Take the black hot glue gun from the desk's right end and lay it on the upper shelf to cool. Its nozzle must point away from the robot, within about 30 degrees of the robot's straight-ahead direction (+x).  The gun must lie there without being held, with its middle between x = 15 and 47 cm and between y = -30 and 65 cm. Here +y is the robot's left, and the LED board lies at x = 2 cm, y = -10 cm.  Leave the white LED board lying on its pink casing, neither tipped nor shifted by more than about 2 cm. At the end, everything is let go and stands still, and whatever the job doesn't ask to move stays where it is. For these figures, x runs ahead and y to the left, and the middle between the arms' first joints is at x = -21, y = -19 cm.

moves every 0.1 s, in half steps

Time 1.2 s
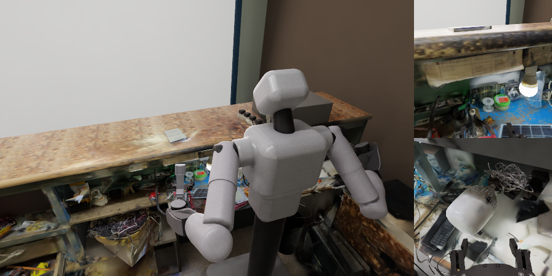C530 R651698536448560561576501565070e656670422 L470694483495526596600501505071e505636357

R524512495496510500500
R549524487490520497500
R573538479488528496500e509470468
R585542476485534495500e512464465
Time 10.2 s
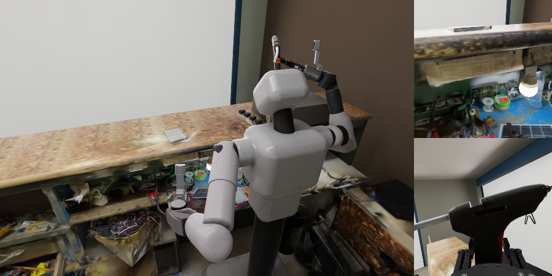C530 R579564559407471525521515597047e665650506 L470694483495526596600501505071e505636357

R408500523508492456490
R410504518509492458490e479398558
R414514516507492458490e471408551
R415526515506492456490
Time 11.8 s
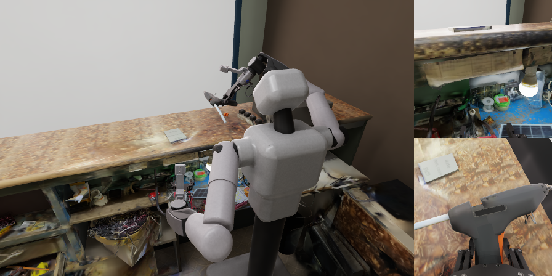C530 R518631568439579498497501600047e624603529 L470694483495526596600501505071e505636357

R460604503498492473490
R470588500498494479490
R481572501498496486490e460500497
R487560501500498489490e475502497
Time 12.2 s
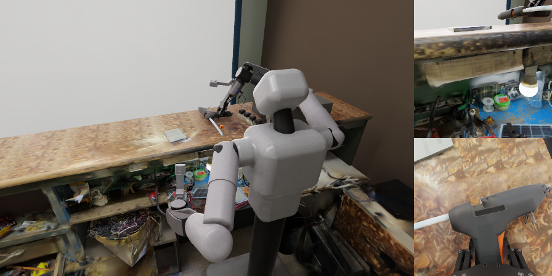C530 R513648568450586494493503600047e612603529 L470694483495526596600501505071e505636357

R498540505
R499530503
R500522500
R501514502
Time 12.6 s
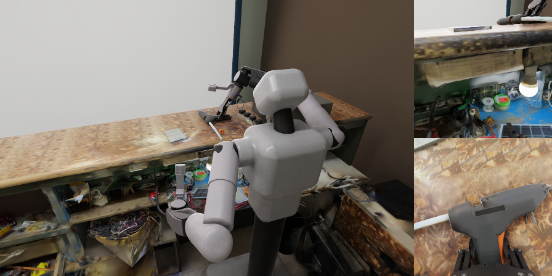C530 R512653568451587495493502600047e612605529 L470694483495526596600501505071e505636357

R501510502
R500508500e502492499
R502508499e502492499
R505508502
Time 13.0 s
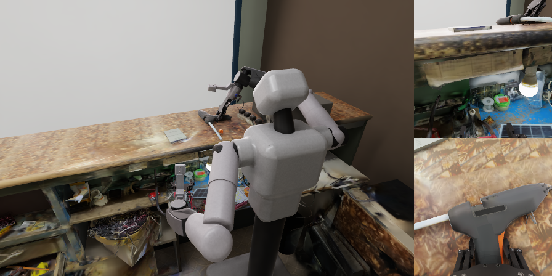C530 R512653568450586494493502600047e612604529 L470694483495526596600501505071e505636357

R503508501
R503508501
R503508501
R503508501
R503508501499500498524
R503508501499500498524
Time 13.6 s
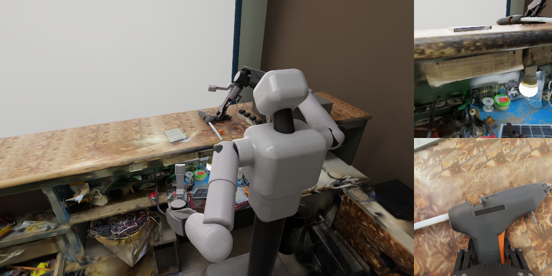C530 R512653568450587494493503600049e612604529 L470694483495526596600501505071e505636357

R503506501500500500520
R501506502502500499505
R503504501
R503504501
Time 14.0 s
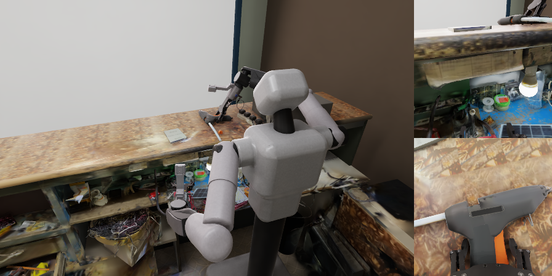C530 R512653568450587494492502600070e612604529 L470694483495526596600501505071e505636357

R501504502
R512484504
R523466504
R533438508
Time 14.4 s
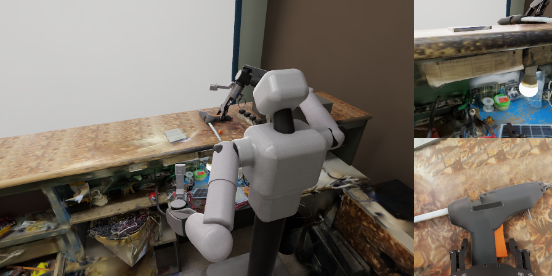C530 R515650568451587493492503600070e614602529 L470694483495526596600501505071e505636357

R538422508
R537422511
R535428512
R521454509e513464488
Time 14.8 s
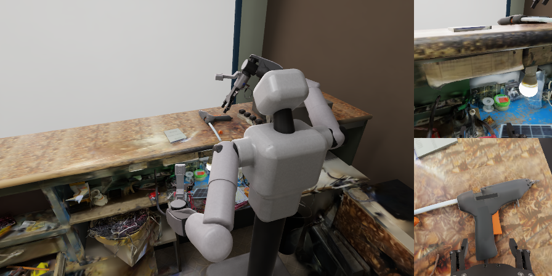C530 R522637569451587493492503600070e617595527 L470694483495526596600501505071e505636357

R507478506e505478491
R502494504
R500494500
R500494500
R498494501
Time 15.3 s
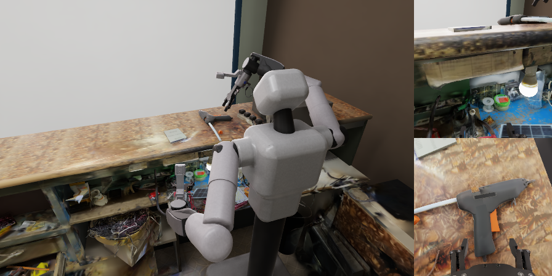C530 R523636569451587494493502600070e618593526 L470694483495526596600501505071e505636357

R498496501
hold
hold
hold
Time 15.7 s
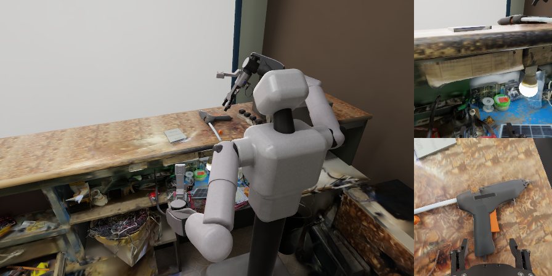C530 R523635569451587495492502600070e618593526 L470694483495526596600501505071e505636357

hold
hold
hold
hold
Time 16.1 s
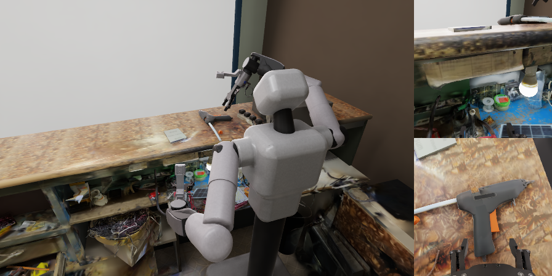C530 R523635570451587495493502600070e618593526 L470694483495526596600501505071e505636357

hold
hold
hold
hold
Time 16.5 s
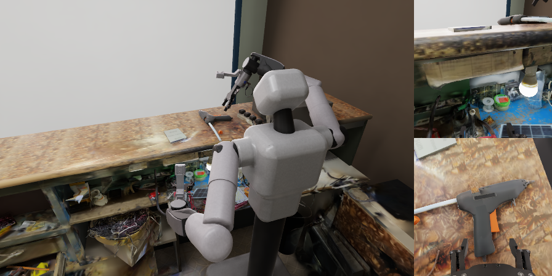C530 R523635569451587495492502600070e618593526 L470694483495526596600501505071e505636357

done
